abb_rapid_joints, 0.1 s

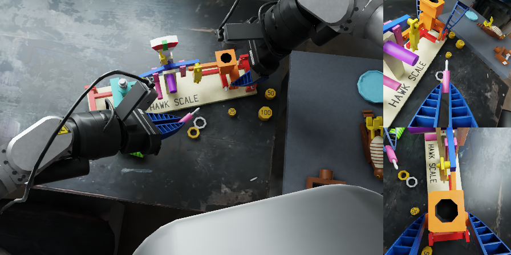R joints -66 -51 67 -57 67 -61 12, 469 -168 77, 4 50 -86, 100 -8 0, 68. L joints -49 49 -70 -86 -57 -28 -36, 372 -18 78, 10 -83 -55, -87 -34 35, 11. Camera 126 7 869, 28 -7 -96, -23 -97 0
T_ROB_R: MoveAbsJ [-65.9,-50.7,67.2,-56.6,67.5,-60.6,11.8], vmax, fine, tool0;
T_ROB_R: g_MoveTo 68.0;
T_ROB_L: MoveAbsJ [-49.3,49.1,-69.5,-86.4,-57.0,-28.0,-36.0], vmax, fine, tool0;
T_ROB_L: g_MoveTo 11.0;

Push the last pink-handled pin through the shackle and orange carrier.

T_ROB_R: g_MoveTo 27.1;
T_ROB_L: MoveAbsJ [-49.7,50.3,-74.3,-91.2,-58.8,-17.2,-46.7], vmax, fine, tool0;
T_ROB_L: g_MoveTo 0.0;
